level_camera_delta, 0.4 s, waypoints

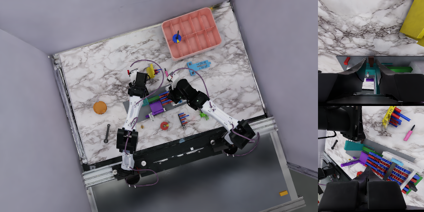R 48 1329 125, -71 67 21, 61 45 64, 0. L -109 1422 152, -11 96 24, 93 1 37, 27. Camera 1462, 0 100 5, 100 0 0

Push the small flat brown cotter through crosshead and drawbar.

R500500500500500500500 L496478511502499501500
